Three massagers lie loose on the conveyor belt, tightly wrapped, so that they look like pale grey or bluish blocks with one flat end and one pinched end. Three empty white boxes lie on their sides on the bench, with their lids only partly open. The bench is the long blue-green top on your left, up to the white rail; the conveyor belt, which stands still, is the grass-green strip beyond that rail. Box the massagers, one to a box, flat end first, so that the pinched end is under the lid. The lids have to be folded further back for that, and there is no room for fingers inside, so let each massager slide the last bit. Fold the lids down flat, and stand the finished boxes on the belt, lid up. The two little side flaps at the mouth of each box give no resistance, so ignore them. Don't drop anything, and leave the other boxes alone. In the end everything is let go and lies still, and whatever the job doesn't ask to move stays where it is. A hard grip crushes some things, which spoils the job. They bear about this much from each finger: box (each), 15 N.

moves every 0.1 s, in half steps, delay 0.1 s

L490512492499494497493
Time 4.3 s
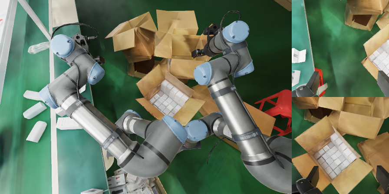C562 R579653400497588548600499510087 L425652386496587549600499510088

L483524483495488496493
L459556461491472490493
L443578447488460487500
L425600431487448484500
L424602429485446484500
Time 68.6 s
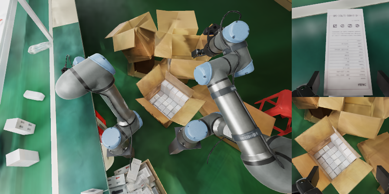C562 R579653400497588548600499510087 L347740406446584493488500599086

L480532497
L485522499
L494508500
L497504501
hold
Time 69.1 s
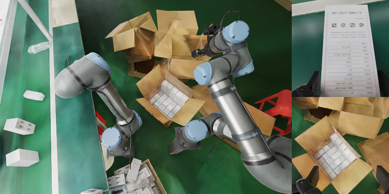C562 R579653400497588548600499510087 L343747406446584493488500599086

hold
L500500500501500498493
L500500500501500498493
L500500500501500498493
hold
hold
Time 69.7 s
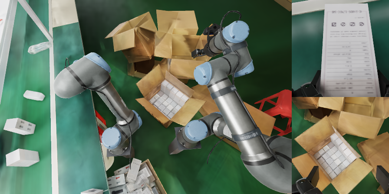C562 R579653400497588548600499510087 L343747406446584493488500599079

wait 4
L500500500500500500495
L500500500500500500495
L500500500500500500495
hold
hold
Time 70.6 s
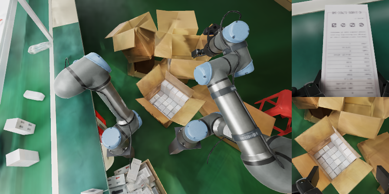C562 R579653400497588548600499510087 L343747406446584493488500599074

hold
L498492499501500496500
L498482499503500493500
L475462514519496490500
L455450528537490488500
L416446552566482491500
L394448565582476492500
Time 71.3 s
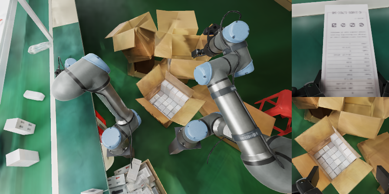C562 R579653400497588548600499510087 L337740409452588505484486598074

L375450577592474488500
L376454575592476481500
L376458569589480469500
L377462560582480463500
L377468550570484450500
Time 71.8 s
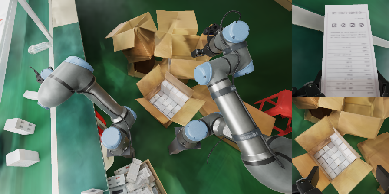C562 R579653400497588548600499510087 L310728425458573555461431561074

L378474540562486444500
L379484525549490433500
L382490513538490427500
L383496503523492421500
L384500495516494418500
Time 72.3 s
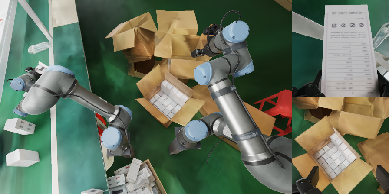C562 R579653400497588548600499510087 L285722432480559579427438528074

L388504490506496421500
L393506490504496422500
L417514492499496440500
L438520494498498454500
L469532497497500475500
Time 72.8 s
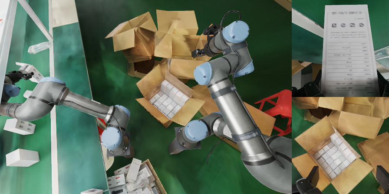C562 R579653400497588548600499510087 L259722431513555582403492521074

L484534498498500489500
L498532499
L500524500
L502518501
L502514501
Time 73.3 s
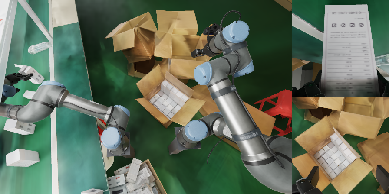C562 R579653400497588548600499510087 L256726430517555582402499521074

L502510501
L502510501
L502510501
L502510501
L502508501
L502504501
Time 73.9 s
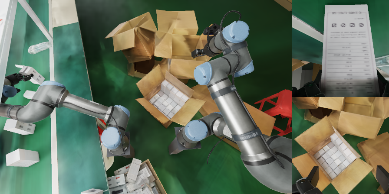C562 R579653400497588548600499510087 L256727430517555582402500521074

hold
hold
hold
L500500500500500500514
L500500500500500500514
L500500500500500500514
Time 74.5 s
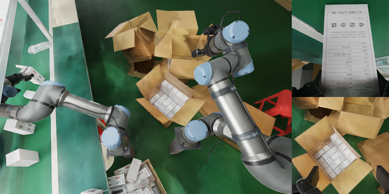C562 R579653400497588548600499510087 L256728430518555582402500521081

hold
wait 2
L498496489
L495494479
L487486455500500504500
L480474439501500509500
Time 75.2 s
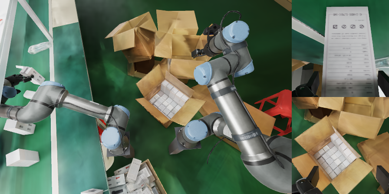C562 R579653400497588548600499510087 L256728429518555581402501521088

L473478441504500536500
L466486455503502559500
L468490473499504587500
L469488480494506600500
L490478486485510608500
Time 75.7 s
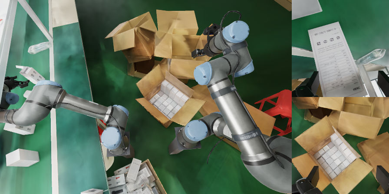C562 R579653400497588548600499510087 L249726418496557582410462523088

L505466487479512607500
L531446486469516604500
L545438487463520604500
L564428494452520599500
L570428501446520597500
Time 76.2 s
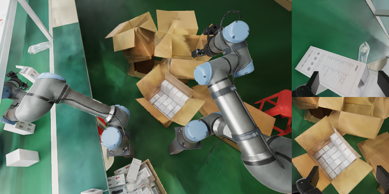C562 R579653400497588548600499510087 L254718415458554573470416545088

L568438517438514590500
L562450530435510587500
L547470550429502580500
L538482559424496576500
L520502576420488566500
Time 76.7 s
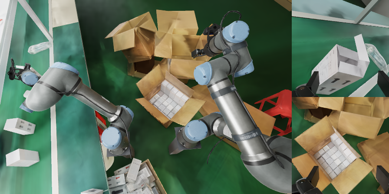C562 R579653400497588548600499510087 L267708419430547554523443579088

L511516583421484558500
L494518573438484541500
L483514556455488530500
L465506532478494513500
L458502521490498505500
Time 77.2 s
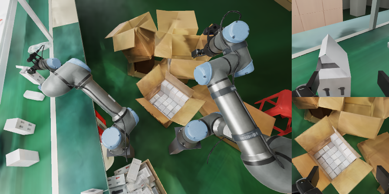C562 R579653400497588548600499510087 L268711436408534521525506597088

L461492513491502501500
L468486518483506504500
L488482527469512508500
L503480537460516509500
L513486539460514509500
